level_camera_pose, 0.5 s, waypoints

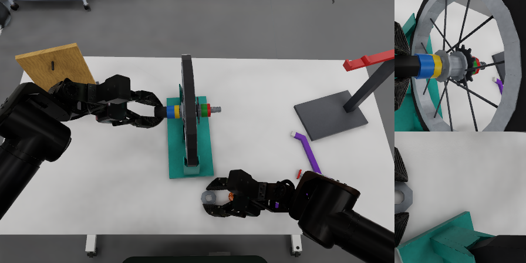R 50 851 195, -69 70 17, 24 0 97, 41. L -82 698 382, 71 67 23, 6 27 -96, 28. Camera 861, 2 90 42, 100 -3 0
R513713299431570517524500597041 L480675346571567523506527404028

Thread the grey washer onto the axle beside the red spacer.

R517696312417552520543537582000 L480675346571567523506527404000
